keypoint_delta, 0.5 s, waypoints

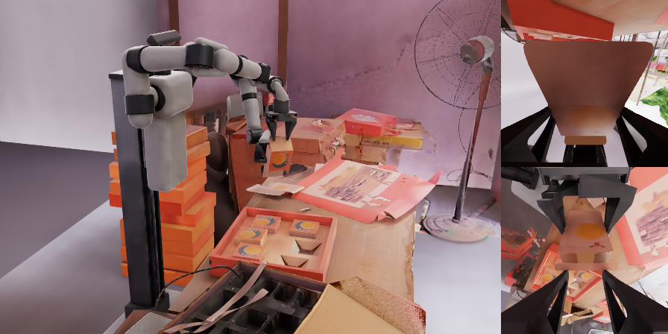R 107 555 1825, 0 99 -12, 95 4 30, 48. L 95 645 1851, 31 8 -95, 95 4 32, 80. Camera 824, 0 34 94, 100 0 0

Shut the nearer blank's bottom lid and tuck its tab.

R488484540502500503494501500 L500500500496500498504500501
